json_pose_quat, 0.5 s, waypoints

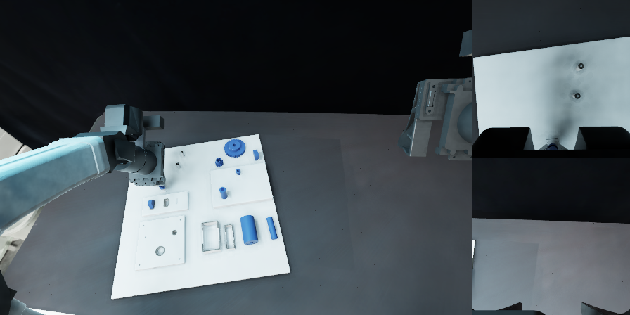R 342 -253 233, 74 -1 -67, -1 -100 0, 73. L 360 276 36, 42 3 -90, 6 -100 -1, 11. Camera 90 9 561, 56 12 -82, 7 -99 -9
{"right": {"position": [0.342, -0.253, 0.233], "rotation": [0.004, 0.914, -0.003, 0.405], "gripper": 0.073}, "left": {"position": [0.360, 0.276, 0.036], "rotation": [0.010, -0.975, -0.031, -0.218], "gripper": 0.011}}

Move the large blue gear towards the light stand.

{"right": {"rotation": [0.004, 0.915, -0.003, 0.404]}, "left": {"position": [0.360, 0.274, 0.062], "rotation": [0.012, -0.975, -0.028, -0.218], "gripper": 0.051}}
